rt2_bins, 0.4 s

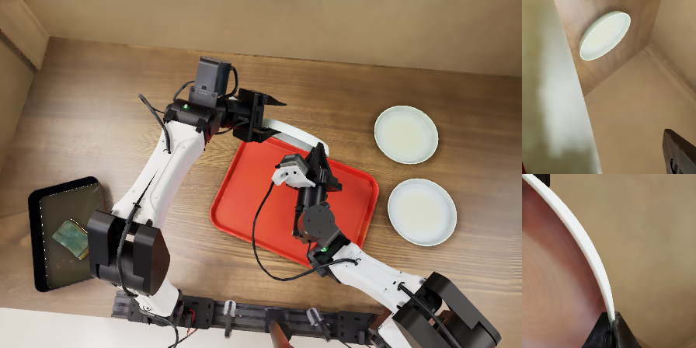R 362 -53 250, 100 -9 4, -9 -68 73, 3. L 426 38 249, 28 -81 -51, 82 -8 57, 55. Camera 74 51 924, 31 2 -95, 9 -100 1

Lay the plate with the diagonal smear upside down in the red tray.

0 128 128 128 128 128 128 255 128 127 127 128 128 127 105
